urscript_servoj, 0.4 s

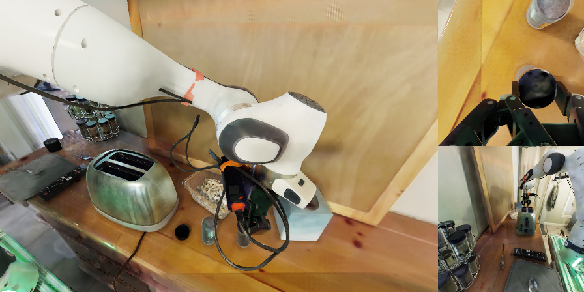R joints -38 32 -19 -88 9 108 1, 386 -522 99, -8 14 -99, 86 52 0, 44. Camera 86 -565 546, 75 34 -57, 45 -89 5
servoj([-0.6713, 0.5544, -0.3279, -1.5428, 0.1623, 1.8877, 0.0142])
rq_move(128)

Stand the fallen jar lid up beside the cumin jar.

servoj([-0.6783, 0.5619, -0.3282, -1.5534, 0.1695, 1.9200, 0.0108])
rq_move(244)
